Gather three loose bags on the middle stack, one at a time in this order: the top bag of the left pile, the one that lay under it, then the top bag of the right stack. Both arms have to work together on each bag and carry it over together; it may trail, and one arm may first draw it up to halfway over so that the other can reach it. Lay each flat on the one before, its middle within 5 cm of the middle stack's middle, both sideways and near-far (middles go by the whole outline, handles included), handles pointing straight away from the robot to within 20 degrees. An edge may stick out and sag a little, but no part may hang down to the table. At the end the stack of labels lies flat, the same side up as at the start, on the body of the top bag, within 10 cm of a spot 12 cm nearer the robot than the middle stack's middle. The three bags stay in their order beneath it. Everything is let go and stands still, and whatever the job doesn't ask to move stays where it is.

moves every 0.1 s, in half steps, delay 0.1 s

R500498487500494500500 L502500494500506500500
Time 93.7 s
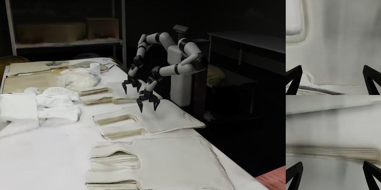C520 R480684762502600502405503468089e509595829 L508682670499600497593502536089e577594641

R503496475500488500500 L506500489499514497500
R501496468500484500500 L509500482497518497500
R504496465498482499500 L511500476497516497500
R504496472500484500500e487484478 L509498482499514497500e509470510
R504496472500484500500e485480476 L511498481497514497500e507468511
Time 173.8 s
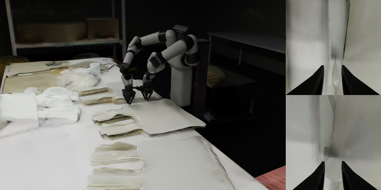C520 R474694734500600501548501412025e492595803 L506694754499600500551501414025e522601676

R494486504500502500510 L503490503499502497510
R492478510500504500510 L500480506501502498510
R491472514500504500507 L495474509501504498506
R490472516502504501500 L497472508500506500500
R492472516502506501500 L496472505
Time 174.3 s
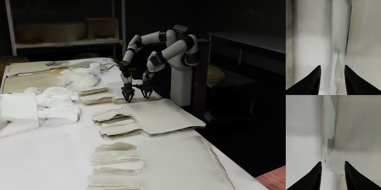C520 R473690735499600500547501412034e493593805 L505691755499600501550501413034e522599676

R493476514 L498476506500504500500
R490484522499506502508 L495484509501506498508
R486488527500508500508 L494488511499508497508
R485490531500510500505 L491488514498508499505
R486488527500508500500 L489490513498508499500
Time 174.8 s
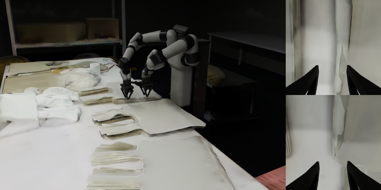C520 R471685740499600501543501410041e496589808 L504687757500600501546501411041e522597677

R486488527500510500500 L492490516500510500500
R487488525498510499500 L488490515500508500500
R489492519498508499500 L490492511500506500500
R488494521500506500507 L490494511500506500507
R487496523500508500507 L493496512498508499507
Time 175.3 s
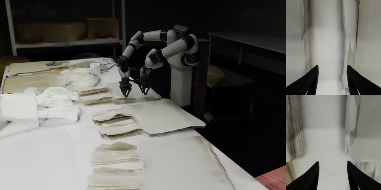C520 R468683745498600501538502407042e498587811 L502685760500600501540501409042e521597679

R483494528498510499505 L489496517498510499505
R483494530498512499500 L489496519500510500500
R485494529500510500500 L489496517500510500500
R485496529500510500500 L490496516499508502500
R484496526498510499500 L490496516499508502500
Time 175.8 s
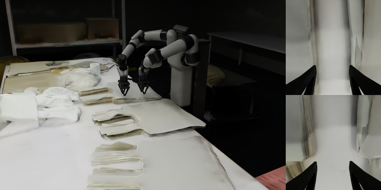C520 R464682752498600501532502405047e500586814 L499684764500600501534501406047e519597682

R487498523499508497500 L491496514500508500500
R488496521498508499508 L489496513500508500507
R491498518498508499508 L491498512500506500507
R491498520500508500505 L493498512500506500505
R489498517500506500500 L491496512500506500500
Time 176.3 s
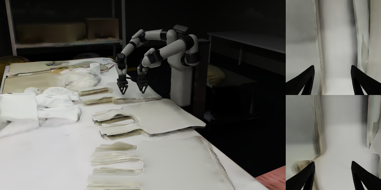C520 R462682757498600501526501403054e502585816 L497683767500600501529501404053e518597685

R490498516500506500500 L492496510499506502500
R493496514498506499500 L494498511
R493496512 L495498509500506500500
R493496512498506499500 L495498507
R491498512 L494498506
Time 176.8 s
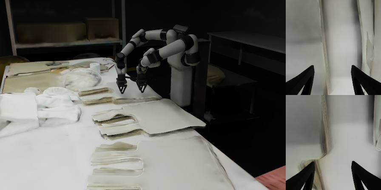C520 R460681760499600501523501403054e502584817 L496683769500600501525501403054e517597686

R494498511 L495498507497504501500
R494498511500504500500 L495498507
R494498511 L497498508500504500500
R493498512500506500500 L494498506
R493498512 L494498506500504500500
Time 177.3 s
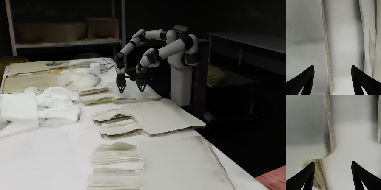C520 R459681762499600501521501402054e503584817 L495683770500600501523500403054e517598688

R493498512 L495498507
R491498512500504500500 L497498508499504502500
R492498510 L495498507
R494498511498506499500 L495498507500504500500
R497498508 L497498503
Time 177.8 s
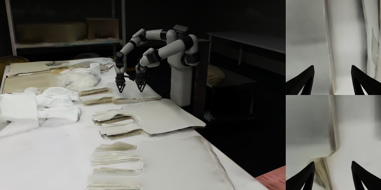C520 R458681764499600502519502402054e503584818 L495682771500600501521501402054e517598689

R498498506
hold
hold
hold
hold
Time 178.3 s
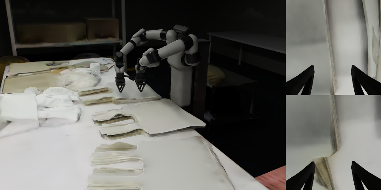C520 R457680765499600501517501401054e504584818 L494682771500600501521501402054e516598689

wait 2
R502512501500498500492 L503510503500500500492
R504524499500498500492 L509520505500500500492
R506532500502498501494 L512526507500498500494
R506536500 L514530503
R508534501502496501500 L509526505
R509534499500496500494 L509528503500496500494
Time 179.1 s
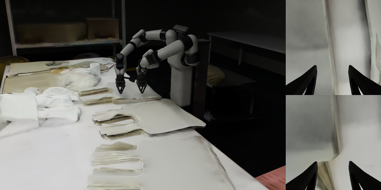C520 R458685766499600500517501401046e503586819 L497686773501600500520500402046e516600690

R508534496500496500494 L509528505500496500494
R508536496 L509530503
R507532498 L508524503
R505532498 L504526501
R503534497 L502528501
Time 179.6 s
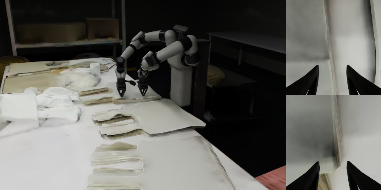C520 R459691766499600500518500402040e502589818 L499692774501600500521500402040e515604692

R503530497 L502524501499496502500
R505518498502498501460 L502512501501496503460
R501508496502498501460 L499504502502498501460
R501504496502498501475 L499504497500500500474
R501504498502498501492 L501504496500500500492
